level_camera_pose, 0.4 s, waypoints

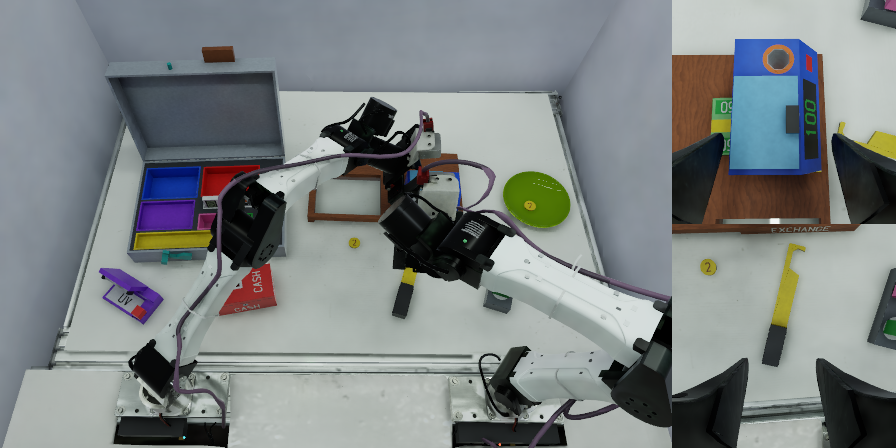R 153 779 378, 6 78 62, 100 -1 -8, 54. L 181 877 594, 86 50 -4, -4 0 -100, 88. Camera 976, 0 87 49, 100 0 0
R538695345506578562600499492054 L545719398586550496496500400088

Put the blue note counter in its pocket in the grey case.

R538695344506578562600498492055 L545719398586550497496500400088
